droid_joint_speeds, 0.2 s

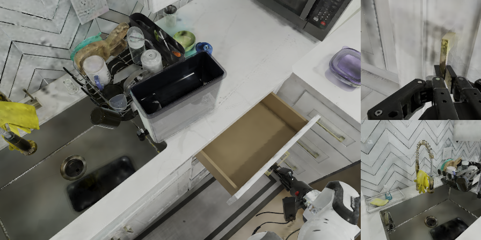R joints -49 55 1 -89 77 115 -57, 594 -367 102, 71 53 -47, 32 36 88, 11. Camera 253 -13 1118, 44 7 -89, 16 -99 0

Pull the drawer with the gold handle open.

[-0.13, 0.06, -0.09, 0.12, -0.11, -0.16, 0.01, 1.00]
